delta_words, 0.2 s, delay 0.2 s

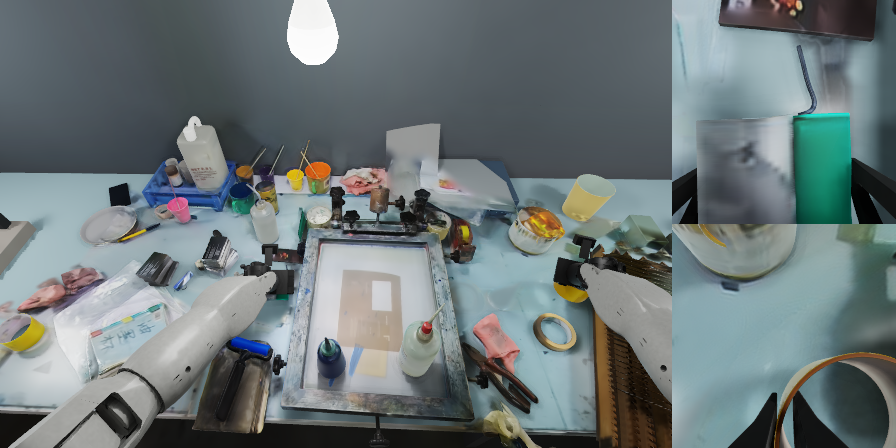R 633 810 525, 19 82 54, 94 0 -33, 10. L -192 843 522, 1 88 48, 100 -1 -1, 83. Base. Camera 898, -1 74 67, 100 2 0

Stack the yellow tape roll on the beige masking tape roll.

R up 2 close 10 L left 1 up 4 near 1 tipaway 0 close 41 B500500500
